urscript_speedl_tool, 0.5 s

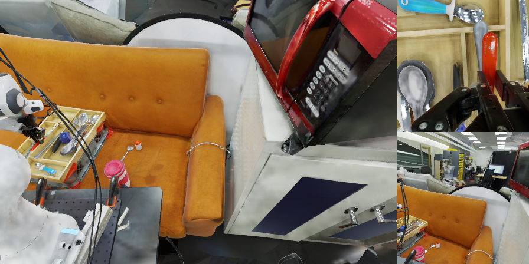R -780 834 579, -3 98 -21, -98 0 18, 16. Camera 1092, 0 80 61, 100 0 0

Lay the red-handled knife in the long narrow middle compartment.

speedl(in_tool([-0.008, -0.002, 0.046, 0.00, -0.01, 0.00]), a=5)
rq_move(254)
